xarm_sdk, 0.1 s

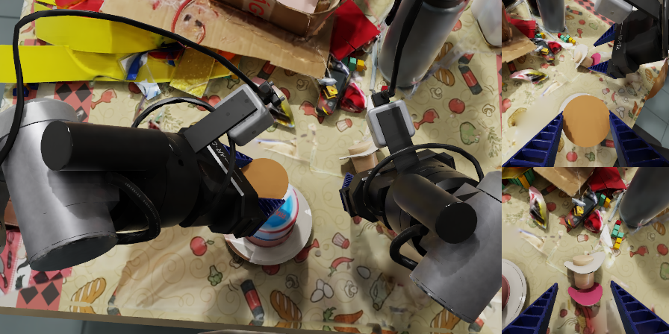R 407 -140 62, 56 20 -80, 39 -92 4, 71. L 348 3 158, 29 -61 -74, -80 -58 16, 59. Camera 136 5 835, 32 2 -95, 6 -100 0
right.set_servo_cartesian([406.6, -140.0, 61.8, 176.9, -36.7, 25.0])
right.set_gripper_position(580)
left.set_servo_cartesian([348.2, 3.1, 157.8, 167.6, -41.0, -45.8])
left.set_gripper_position(482)

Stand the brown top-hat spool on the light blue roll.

right.set_gripper_position(575)
left.set_servo_cartesian([339.5, -4.9, 144.2, 180.0, -40.1, -60.2])
left.set_gripper_position(353)
